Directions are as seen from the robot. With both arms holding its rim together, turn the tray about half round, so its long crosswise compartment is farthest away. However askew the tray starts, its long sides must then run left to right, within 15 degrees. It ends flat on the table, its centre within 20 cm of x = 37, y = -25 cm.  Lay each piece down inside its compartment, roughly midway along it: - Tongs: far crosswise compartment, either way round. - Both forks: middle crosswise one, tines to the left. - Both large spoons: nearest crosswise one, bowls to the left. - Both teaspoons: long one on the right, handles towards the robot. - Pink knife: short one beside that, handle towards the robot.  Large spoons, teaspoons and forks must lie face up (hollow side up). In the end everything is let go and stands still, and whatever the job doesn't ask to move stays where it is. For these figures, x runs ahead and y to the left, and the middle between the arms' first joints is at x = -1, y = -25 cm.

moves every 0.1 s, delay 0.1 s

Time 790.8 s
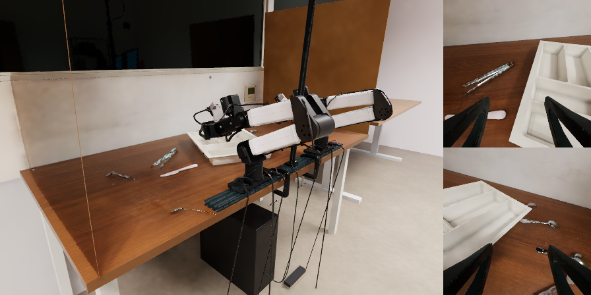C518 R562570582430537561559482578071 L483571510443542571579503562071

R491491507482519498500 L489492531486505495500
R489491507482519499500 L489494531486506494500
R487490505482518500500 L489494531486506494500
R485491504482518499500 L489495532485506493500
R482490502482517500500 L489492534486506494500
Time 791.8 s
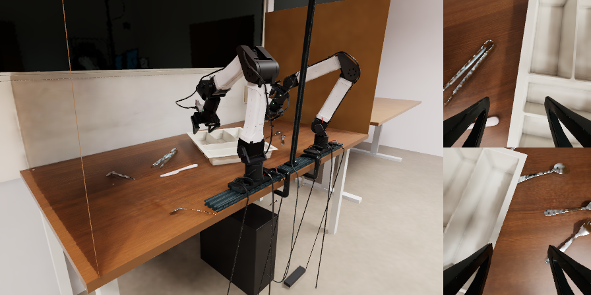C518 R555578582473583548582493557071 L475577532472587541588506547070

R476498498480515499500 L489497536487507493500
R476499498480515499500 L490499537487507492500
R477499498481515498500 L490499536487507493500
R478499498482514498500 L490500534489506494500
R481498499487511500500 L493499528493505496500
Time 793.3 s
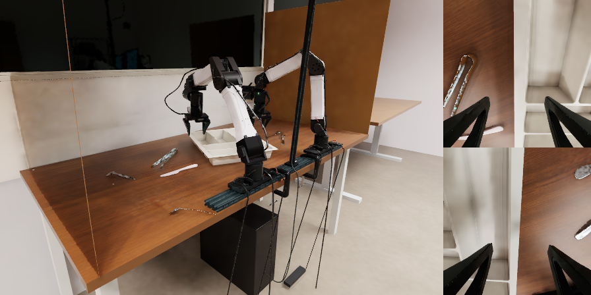C518 R546587578499599511593497536071 L468584550495600507594502535070

R493495504500503502500 L502500508
R493495504500503502500 L503499507
R493495504500503502500 L503499507
R495496503500502502500 L503499507
R498498502 L503500506
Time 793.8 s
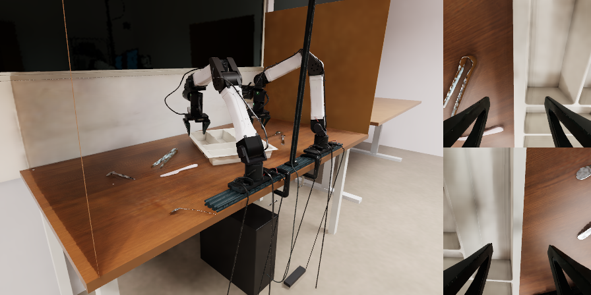C518 R544586579498599510594499534071 L468584551496600507594502534070

L502501503
L501501502
hold
hold
hold
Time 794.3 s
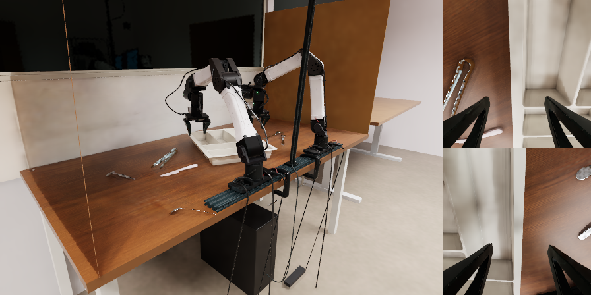C518 R544586579497599510594499533071 L468585553496600508594501533070

hold
R498512500 L499512499
R497521499 L498521499
R500528498 L498529498
R508526494498500496500 L501528493497500499500
R509524494498500496500 L502526492497500499500
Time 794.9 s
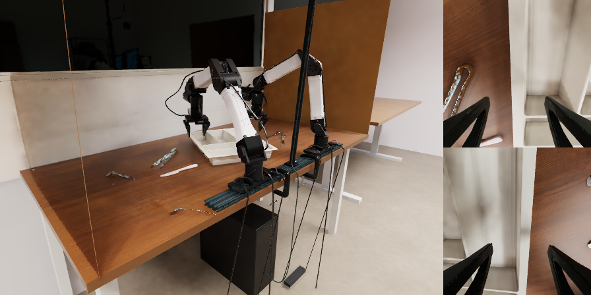C518 R541590581494599511594502533071 L468588554495599510594501533070

R508522494499500497500 L501522492
R509522494499500497500 L501521493
R510520494499500496500 L501520492497500499500
R509518495499500497500 L501519492497500499500
R508517495499500497500 L501518492
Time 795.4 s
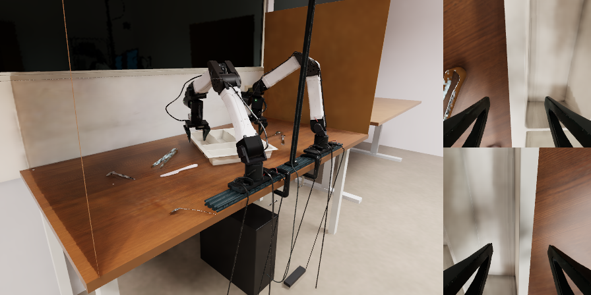C518 R541596581494599511595502532071 L468594554495599510595501532070

R509518495499500496500 L501518493
R509518495499499496500 L501518493
R510515495499499497500 L501515492
R510511495499499497500 L501512491
R509509495499499497500 L501510492
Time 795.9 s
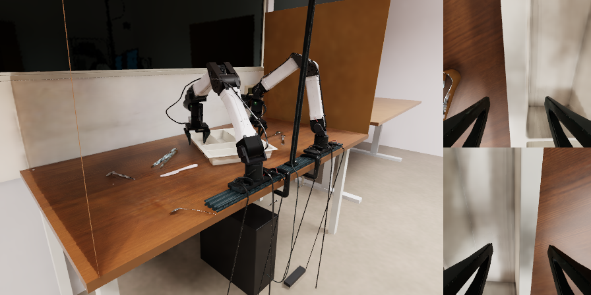C518 R541599581495599511595502532071 L468597554496599510595501532070

R509508495499499497500 L501509493
R508508495499499497500 L501509493
R508508495499499497500 L500509493
R507506496 L500507494
R505504497 L499504496
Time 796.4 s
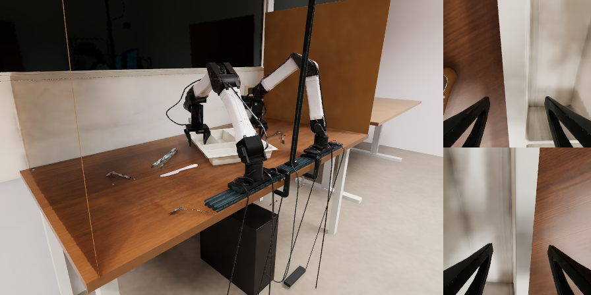C518 R543600580496599510595500532071 L468599553496600509595501532070

R502502499 L498502497
L498501498
hold
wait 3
R500500500501500500495 L500500500500500500495
R500500500501500500495 L500499500500500500495
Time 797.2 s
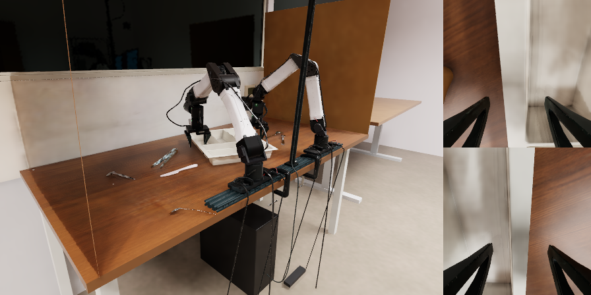C518 R544601579497599510595500532070 L469600553497600508595501532069

R500500500500500500491 L500499500500500500491
R500500500500500500491 L500499500500500500491
R500500500500500500491 L500499500500500500491
R500500500500500500491 L500499500500500500491
R500499500500500500491 L500499500500500500491
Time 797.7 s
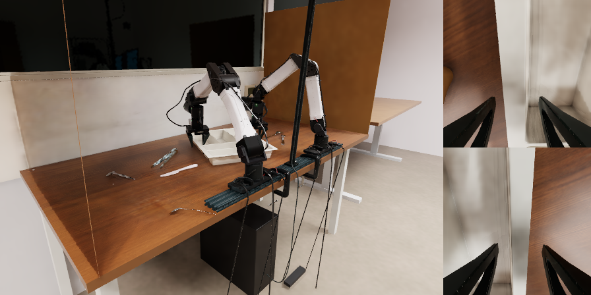C518 R544601579497599510595500532055 L469600553497600508595501532054

R500500500500500500491 L500499500500500500491
R500500500500500500491 L500500500500499500491
R500500500500500500491 L500499500500500500491
R500499500500500500491 L500499500500500500491
R500500500500500500491 L500499500500500500491
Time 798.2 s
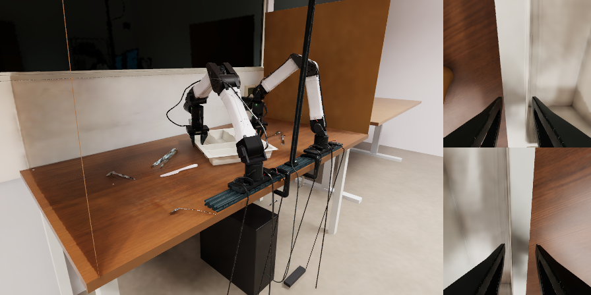C518 R544601579497599510595500532038 L469600553497600508595501532037

R500499500500500500491 L500499500500500500491
R500500500500500500491 L500500500500500500491
R500500500500500500491 L500499500500500500491
R500499500500500500491 L499499500500500500491
R501499501501500499491 L499500500500500500491
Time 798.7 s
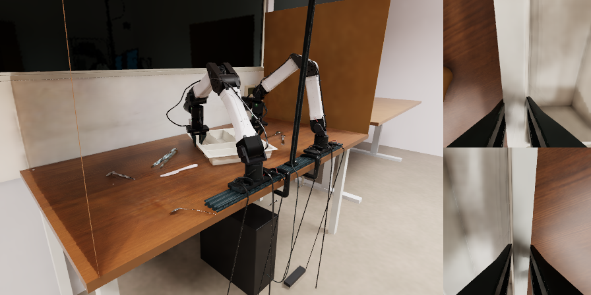C518 R543601579496599510595500532022 L469600553497600508595500532024

R502500501501500499491 L499499500500500501495
R501500501501500500495 L499500500500500501495
R502500501501500499495 L499499500500500501495
R502489501501500499495 L499489499500499501506
R502478502501499499506 L499478498
